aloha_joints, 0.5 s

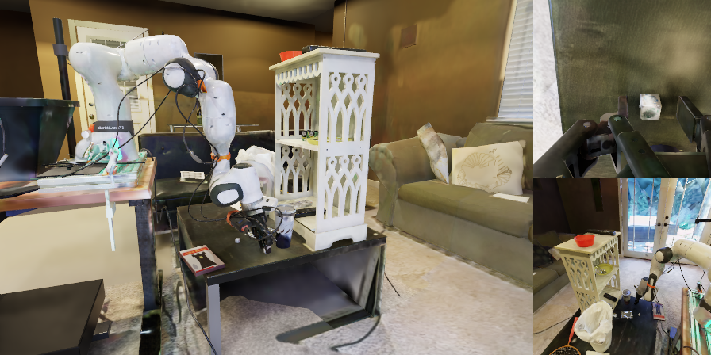R joints -36 83 5 -96 -28 192 -18, 500 -203 18, 26 5 -96, -19 98 0, 42. Camera 184 -1166 517, 31 93 -21, 95 -32 0
[-0.633, 1.454, 0.083, -1.681, -0.492, 3.347, -0.319, 0.50]

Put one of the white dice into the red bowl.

[-0.632, 1.454, 0.086, -1.670, -0.490, 3.312, -0.325, 0.00]
